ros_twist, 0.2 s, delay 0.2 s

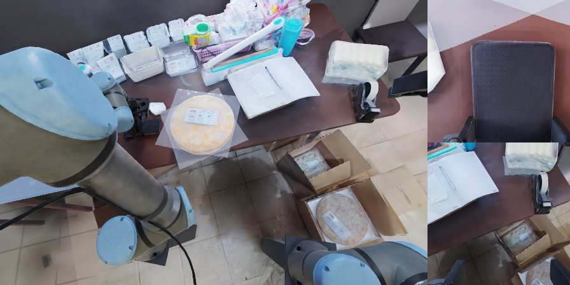R 368 -339 427, 47 -1 -88, -1 -100 0, 87. L 430 441 16, 0 -1 -100, -98 -22 0, 76. Camera 80 -10 760, 39 14 -91, 15 -98 -8

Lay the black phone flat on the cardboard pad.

right_twist: {linear: {x: 0.000, y: 0.000, z: 0.000}, angular: {x: 0.00, y: 0.00, z: 0.00}}
right_gripper: {position: 0.088}
left_twist: {linear: {x: -0.001, y: 0.000, z: 0.219}, angular: {x: 0.08, y: 0.08, z: 0.73}}
left_gripper: {position: 0.056}
